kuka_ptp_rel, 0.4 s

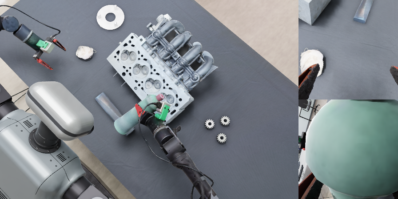R joints 27 118 -41 -25 -30 70, 352 -103 217, 24 81 -54, 35 -59 -73, 70. L joints -12 88 -57 -38 37 80, 274 349 131, 17 -73 -66, -97 -23 0, 94. Camera 153 -307 1424, 20 18 -96, 69 -73 1

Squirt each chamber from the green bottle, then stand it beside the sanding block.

R: PTP_REL {A1 -10.53, A2 -4.41, A3 19.71, A4 -48.09, A5 -23.10, A6 14.31}
R: GRIP(29.8)
L: GRIP(94.8)
